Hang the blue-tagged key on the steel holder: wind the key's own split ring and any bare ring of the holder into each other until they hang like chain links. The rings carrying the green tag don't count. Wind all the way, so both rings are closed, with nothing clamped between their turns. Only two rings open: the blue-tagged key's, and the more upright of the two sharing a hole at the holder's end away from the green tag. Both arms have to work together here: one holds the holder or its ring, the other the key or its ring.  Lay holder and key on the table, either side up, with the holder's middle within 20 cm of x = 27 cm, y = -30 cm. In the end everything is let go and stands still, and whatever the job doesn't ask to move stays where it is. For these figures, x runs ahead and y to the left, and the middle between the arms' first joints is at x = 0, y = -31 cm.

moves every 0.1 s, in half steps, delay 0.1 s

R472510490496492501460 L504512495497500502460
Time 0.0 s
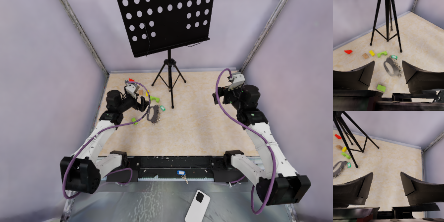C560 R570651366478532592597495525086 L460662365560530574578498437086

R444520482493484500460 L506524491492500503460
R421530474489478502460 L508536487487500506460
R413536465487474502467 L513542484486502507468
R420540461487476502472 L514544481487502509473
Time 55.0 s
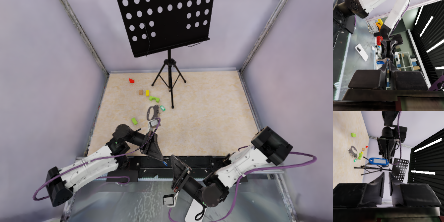C560 R498646277421499561486403480014 L492648277593494463487402483002

R498496497
R498496497
R499496498
R499498498
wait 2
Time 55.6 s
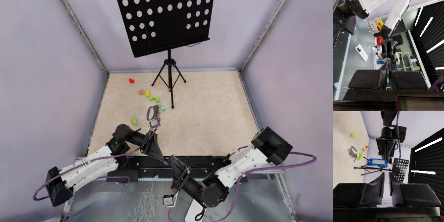C560 R498646276421499561486403480014 L492648277593494463487402483002

hold
hold
hold
hold
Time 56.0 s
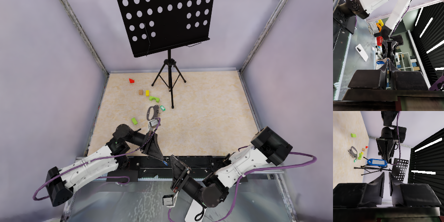C560 R498646276421499561486403480014 L492648277593494464488402484002

hold
R499500498 L500500500508498512499
R496502498 L500498500511498524499
R495502496 L500494500518496534499
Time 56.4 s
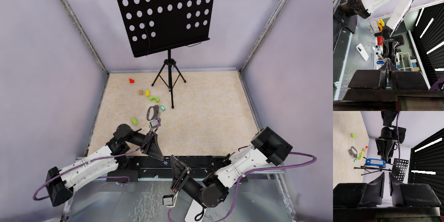C560 R498646276421499561486403480014 L492650278593500464493401484002

R496502498 L497486499522496536499
R496500498 L497498495521498541499
R498498497 L494514492520498547499
R495498496 L495518493518498548499
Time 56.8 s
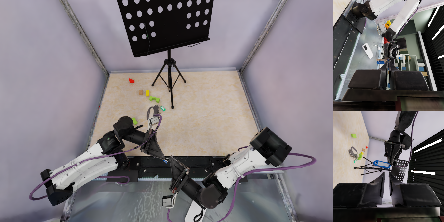C560 R497646276421499561485403480014 L493645278594517469508404473002

R496498498 L493516493518498548499
R496500498 L491510494520496547499
R498500497 L491504494522496546499
R496498498 L492502496517498532499
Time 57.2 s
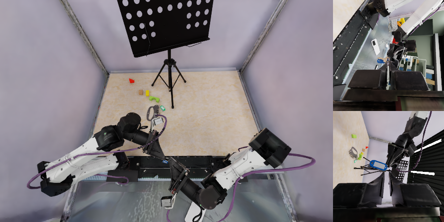C560 R496647275421500561485403479014 L493647278587541472531411466002

R496498498 L492502498512498518499
R495498496 L491502501507498507499
R495500493 L493488497
R494500492 L497480495504504495499
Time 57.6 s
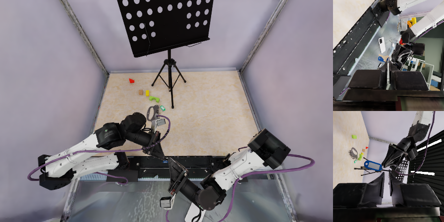C560 R495647274421500561485403480014 L492650278582552476542416465002

R494500492 L498476494504506492499
R495500493 L500476493504506492499
R495500493 L501476494504504492499
R495500493 L500484493501504494499
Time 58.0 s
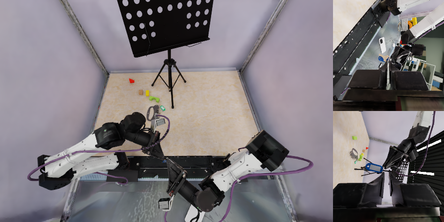C560 R494647273421500561485403480014 L492649278583551476541417462002

R494500492 L501492494
R496500491 L502494496
R496502491 L503496498
R497502488 L503496498
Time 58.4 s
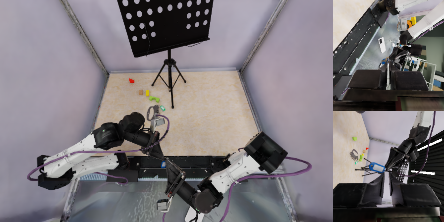C560 R493647273421499562486403481014 L492648278583551476540417462002

R495504486 L503496498
R497504488 L503496498
R499504491 L502496499
R501504494 L502496499
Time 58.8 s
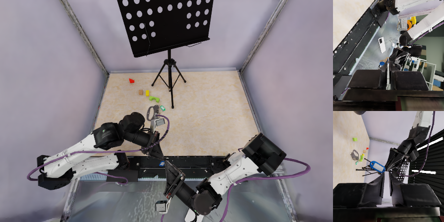C560 R492647272422499562487403482014 L491648278583551476540417462002

R501504494 L502496499
R501504494 L503496501
R501504494 L503496501
R501506494 L503496501
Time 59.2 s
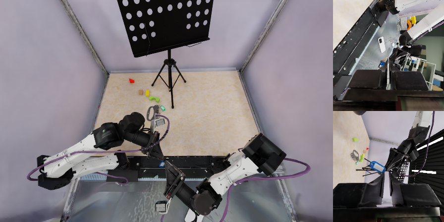C560 R492647271421499562487403482013 L491648277583551475540416462002

R501506497 L504498502
R501506497 L502498503
R500504500 L502498503
L502498503
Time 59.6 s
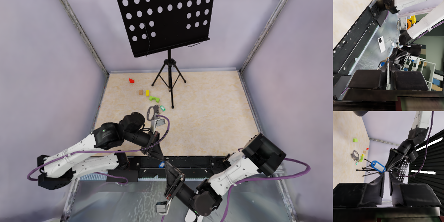C560 R492647271421499561487403481013 L491648277582550474539416462002

L502498503
L502498503
L502498503
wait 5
R514502503
R526500502
R537498501
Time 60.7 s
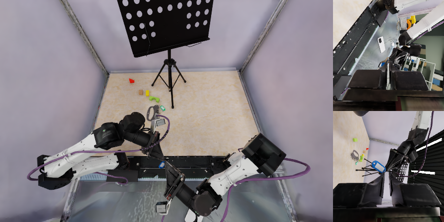C560 R493648271421499561486403480013 L492648277583550474539416462002

R543492499
R538484491496494498500 L498510489494504495499
R529482485494486495500 L498518479488510489499
R524486481490478490500 L500520471486516480499
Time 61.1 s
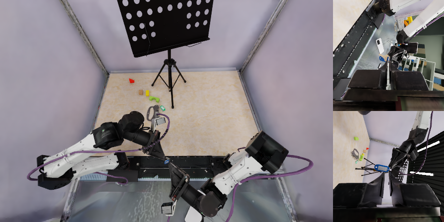C560 R497648269419501558484404479013 L493645277586544473532414461002

R519492478489474488500 L500526468484520477499
R511498470490470485500 L503524469483520475499
R507498464490468485500 L506520469484520472499
R504494463488468486500 L506516469482520471499
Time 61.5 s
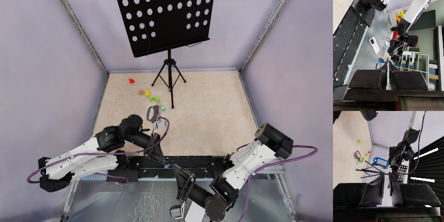C560 R500647267413508548479405478013 L494647273588530463516408464002

R505490465487468487500 L506514469483520468499
R506486467487468487500 L507510468483522468499
R508482466485468489500 L507510468483522468499
R508482466485468489500 L506506467485522467499
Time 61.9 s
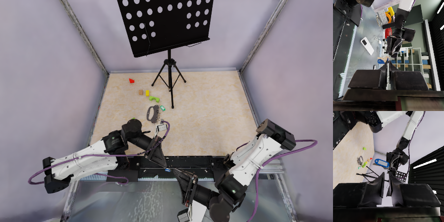C560 R501648263408516536475406477013 L495648270588515454501405470002

R508480466484468487500 L507506464485522467499
R507480468485468489500 L507506464486522469499
R507480468483470490500 L506504469487518470499
R505480472485476493500 L503506476489514476499
